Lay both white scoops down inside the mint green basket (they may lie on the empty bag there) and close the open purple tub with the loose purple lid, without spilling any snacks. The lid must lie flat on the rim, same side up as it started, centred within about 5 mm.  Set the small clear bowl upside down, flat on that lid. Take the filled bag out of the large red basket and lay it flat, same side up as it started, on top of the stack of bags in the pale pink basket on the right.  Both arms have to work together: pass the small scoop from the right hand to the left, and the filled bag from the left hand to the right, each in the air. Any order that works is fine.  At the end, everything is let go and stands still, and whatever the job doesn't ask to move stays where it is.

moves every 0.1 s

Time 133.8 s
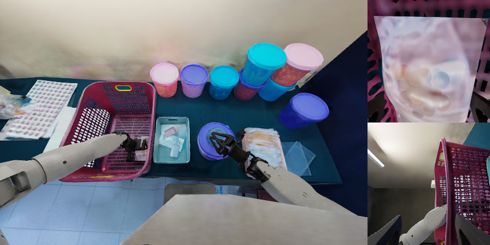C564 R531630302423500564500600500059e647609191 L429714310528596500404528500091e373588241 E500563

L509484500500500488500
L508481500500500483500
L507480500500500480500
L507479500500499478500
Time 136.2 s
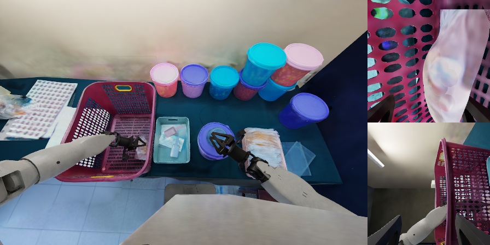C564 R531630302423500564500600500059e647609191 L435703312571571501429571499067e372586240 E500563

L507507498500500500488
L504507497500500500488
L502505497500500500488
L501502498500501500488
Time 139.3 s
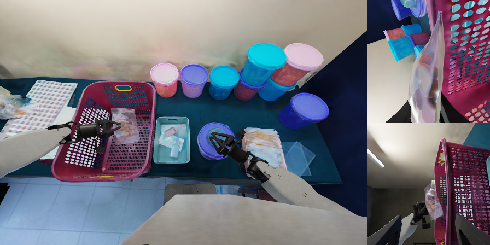C564 R531630302423500564500600500059e647609191 L432629314586536536458590509024e356546213 E500563

L539452491504484483500
L544456492504484483500
L553469498503486484500
L561482502502487485500
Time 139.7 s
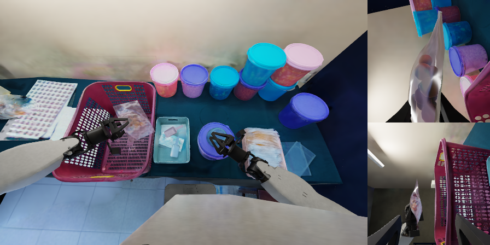C564 R531630302423500564500600500059e647609191 L450614313580514558478597507024e356543210 E500563

L564498506501490488500
L545502503500496492500
L540505505500496493500
L525504506500495496500
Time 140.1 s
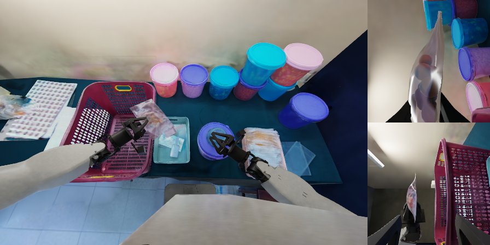C564 R531630302423500564500600500059e647609191 L467616316575506565487599506024e358555218 E500563

L535508505499495495500
L532506503499497496500
L538508504499497495500e512539516
L531505504500497496500e511535511
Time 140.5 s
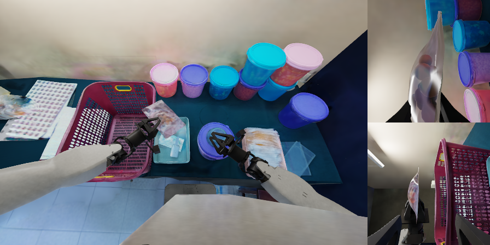C564 R531630302423500564500600500059e647609191 L478618318573503569492600505024e361566225 E500563

L537513505499495496500e517544514
L537518501497496496500e517542515
L546517500497497495500e522546519
L535511502499497496500
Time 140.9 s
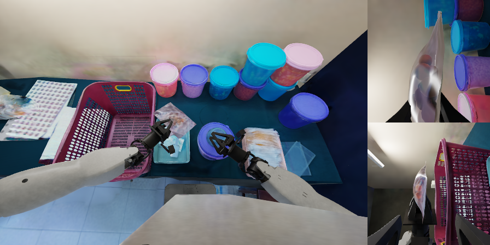C564 R531630302423500564500600500059e647609191 L492625318568502573496600500024e367580230 E500563

L536510504500497497500
L539512506499496497500
L533511505498497497500
L529506501499499497500
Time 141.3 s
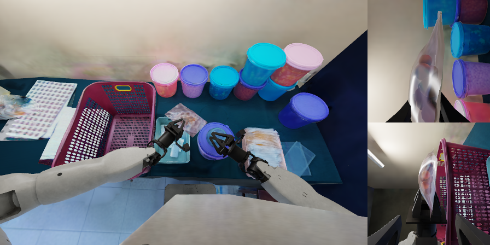C564 R531630302423500564500600500059e647609191 L504629321565501576500600499024e375593236 E500563

L514502500
L503499501
hold
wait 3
R489499509
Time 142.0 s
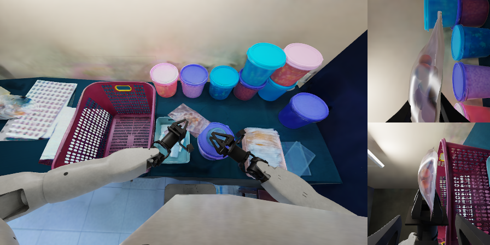C564 R531630303423501564501600499059e646610191 L507629321565500576501600499024e377596237 E500563

R478498519
R471494526
R472491529
R473492527
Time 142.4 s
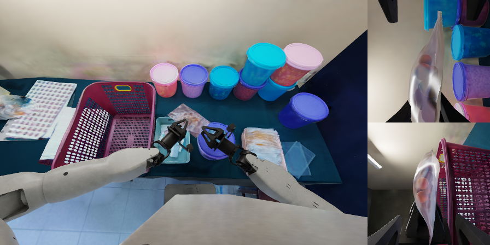C564 R520630311423502564501600499059e636620197 L507629321565500576500600499024e377596237 E500563

R473494525e467526518
R478494520e472520513
R482495516
R490497508501500501495
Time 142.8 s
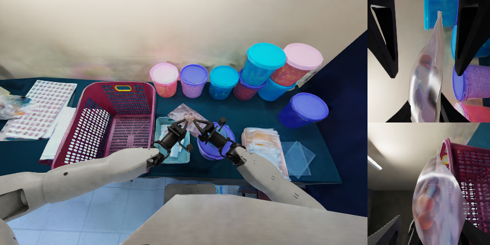C564 R512629318423500564500600499058e627627202 L507629321565500576500600499024e377596237 E500563

R498498504501500500495
R501498501500500500490
R501499501500500500490
R500499500500500500490
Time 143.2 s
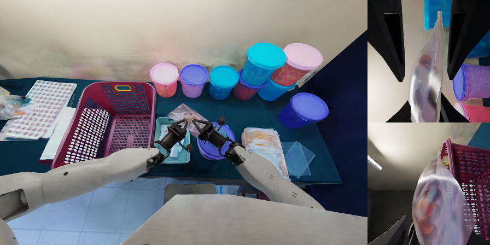C564 R511629318423500564500600500044e626628202 L507629321565500576500600499024e377596237 E500563

R500499500500500500490
R500499500500500500490
R500499500500500500490
R501499500500500500490
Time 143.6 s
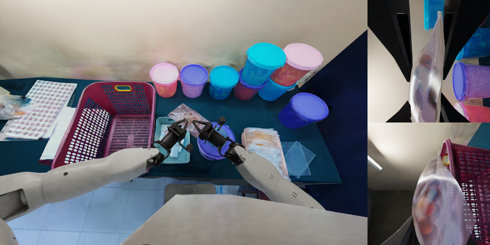C564 R511629318423500564500600500028e626628202 L507629321565500576500600500024e377596237 E500563

R500499500500500500490
R500499500500500500490
R500498500500500500490
R500499500500500500495
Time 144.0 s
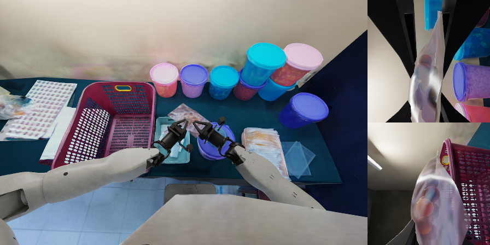C564 R512629318423500564500600500023e626628202 L507629321565500576501600500024e377596237 E500563

R500499500500500500495
R500499500500500500495
R500499500500500500505
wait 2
L500499501500500500538
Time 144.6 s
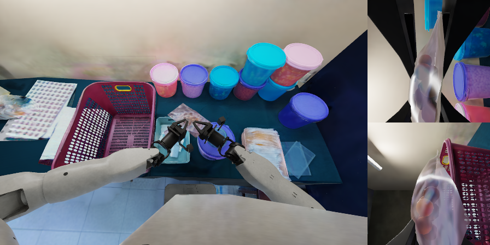C564 R512629318423500564500600500023e626628202 L507629321565500576501600500029e377596237 E500563

L500499500500500500538
L500499500500500500525
L500499500500500500506
hold
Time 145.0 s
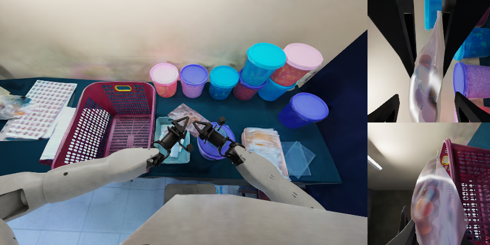C564 R512629318423500564500600500023e626628202 L507629321565500576501600500060e376595236 E500563

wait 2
L488499485
L475499470
L465502460
L464504459
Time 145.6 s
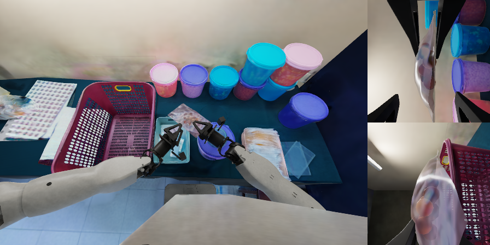C564 R512629318423500564500600500023e626628202 L497629310564499577501600500060e371588230 E500563

L478502476
L492501491
L502497499
L503496500
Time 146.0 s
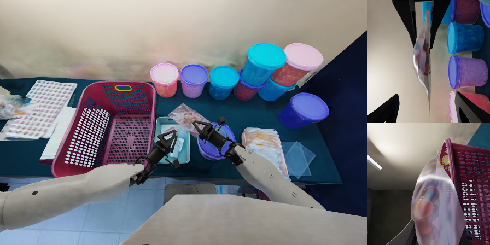C564 R512629318423500564500600500023e626628202 L493631305564501577500600499060e367583225 E500563

L502497500
L501498500
L501498500
L501498500
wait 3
R517500500496507500500
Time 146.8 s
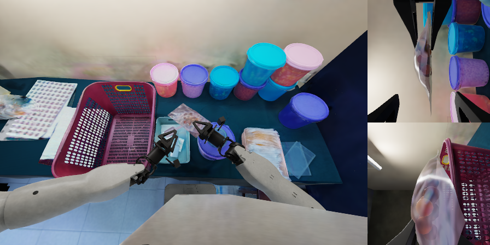C564 R512629319424500565500600499023e626627201 L493630305564501577500600499060e367584226 E500563

R533502500492514500500
R548505496489520501500
R553508492486522501500
R557509492485524501500e495489450
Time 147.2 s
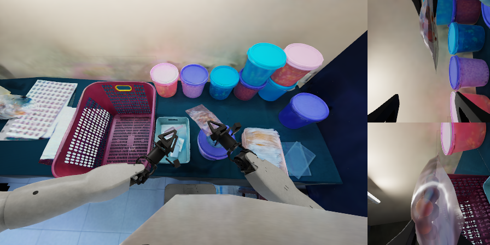C564 R532631320445512583497599484023e628624189 L493630305564501577500600499060e368584226 E500563

R558507492485524501500e486492450
R561508492485526502500e480494452
R562509490485526502500
R563515488487523501500
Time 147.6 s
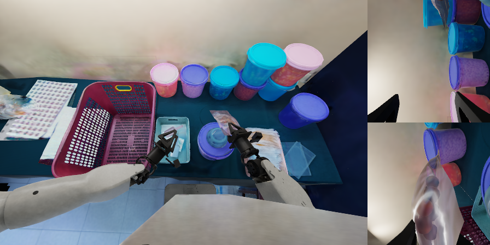C564 R558635318476529593488594468023e623621172 L493630305564501577500600499060e368584226 E500563

R562519487490520500500e476494461
R562525485493516498500e474492459
R561531481495514498500
R556539477497508496500
